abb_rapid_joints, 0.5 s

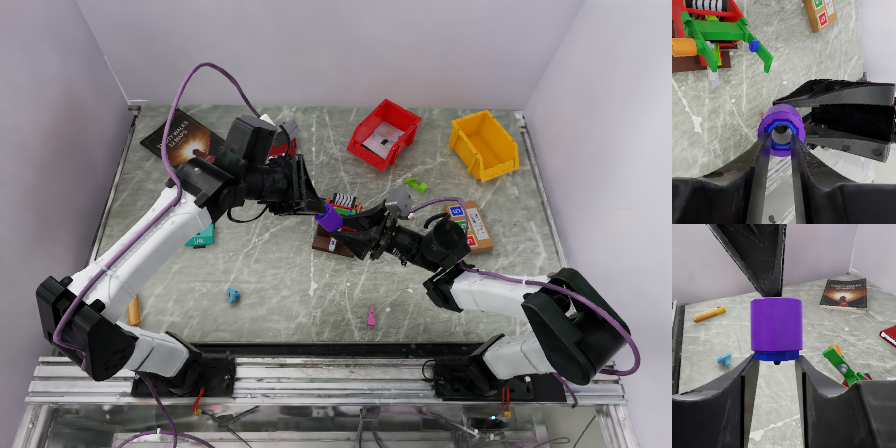R joints 37 78 23 67 -32 7, 240 -4 219, 34 92 18, 94 -34 -1, 32. L joints -34 78 78 -43 20 -37, 255 42 265, 40 -68 -62, -24 -73 64, 18. Camera -200 28 953, 52 -3 -85, 0 -100 3
T_ROB_R: MoveAbsJ [37.3,78.1,23.3,66.6,-32.1,7.5], vmax, fine, tool0;
T_ROB_R: g_MoveTo 32.3;
T_ROB_L: MoveAbsJ [-33.6,77.8,78.4,-42.5,19.6,-37.3], vmax, fine, tool0;
T_ROB_L: g_MoveTo 18.4;

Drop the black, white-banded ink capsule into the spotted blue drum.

T_ROB_R: MoveAbsJ [37.5,77.9,23.2,66.8,-32.1,7.3], vmax, fine, tool0;
T_ROB_R: g_MoveTo 0.0;
T_ROB_L: MoveAbsJ [-28.4,79.8,89.4,-60.3,26.2,-27.3], vmax, fine, tool0;
T_ROB_L: g_MoveTo 18.0;
